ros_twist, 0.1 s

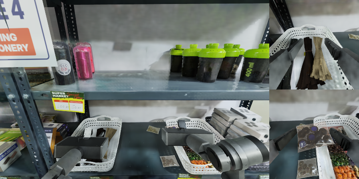R 593 -189 149, 89 -3 -46, -4 -100 0, 72. L 582 183 133, 93 -3 -36, -3 -100 0, 47. Base. Camera 129 0 516, 94 0 -33, 0 -100 -1

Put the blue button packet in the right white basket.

right_twist: {linear: {x: 0.010, y: -0.085, z: 0.039}, angular: {x: -0.04, y: -0.13, z: -0.11}}
right_gripper: {position: 0.032}
left_twist: {linear: {x: 0.000, y: 0.000, z: 0.000}, angular: {x: 0.00, y: 0.00, z: 0.00}}
left_gripper: {position: 0.048}
cmd_vel: {linear: {x: 0.000, y: 0.000}, angular: {z: -0.01}}
